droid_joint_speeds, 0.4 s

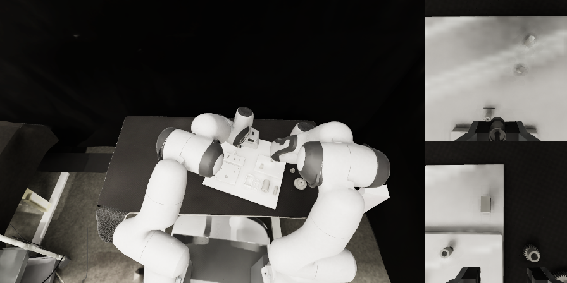R joints -4 21 -2 -135 1 156 54, 511 -301 83, 1 0 -100, -27 -96 0, 40. L joints -21 41 -6 -101 8 142 29, 592 -46 67, 1 1 -100, -27 -96 -1, 13. Camera -145 49 1152, 57 4 -82, 7 -100 1

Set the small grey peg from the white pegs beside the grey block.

[0.18, 0.09, 0.02, 0.11, 0.01, -0.01, 0.22, 0.49, 0.16, -0.14, 0.01, -0.26, 0.00, 0.12, 0.13, 1.00]
